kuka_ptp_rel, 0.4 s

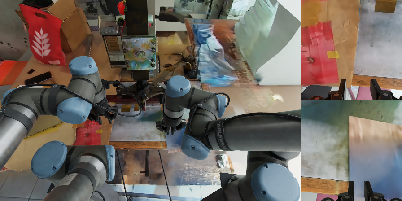R joints -16 -86 -137 -47 92 61, 219 -44 46, -1 0 -100, 22 -98 0, 18. L joints -83 -47 -145 -79 91 -6, 203 243 116, 0 0 -100, 22 -98 0, 39. Camera -138 -6 739, 61 8 -79, 12 -99 -1

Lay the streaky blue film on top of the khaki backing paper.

R: PTP_REL {A1 -8.25, A2 12.74, A3 1.46, A4 -14.58, A5 -0.05, A6 -7.46}
R: GRIP(17.8)
L: PTP_REL {A1 -24.21, A2 -12.07, A3 4.04, A4 7.91, A5 -0.75, A6 -24.22}
L: GRIP(38.7)
